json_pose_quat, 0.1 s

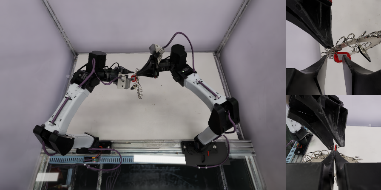R 286 33 346, -13 99 -2, 99 13 -2, 2. L 278 70 335, 19 -90 -39, -70 15 -69, 30. Camera -178 8 951, 49 1 -87, 0 -100 -1
{"right": {"position": [0.286, 0.033, 0.346], "rotation": [0.531, -0.476, -0.531, -0.458], "gripper": 0.002}, "left": {"position": [0.278, 0.070, 0.335], "rotation": [0.140, 0.371, -0.746, 0.536], "gripper": 0.030}}

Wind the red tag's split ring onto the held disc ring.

{"right": {"rotation": [0.530, -0.477, -0.530, -0.459], "gripper": 0.000}, "left": {"position": [0.278, 0.071, 0.342], "rotation": [0.222, 0.468, -0.686, 0.511], "gripper": 0.029}}
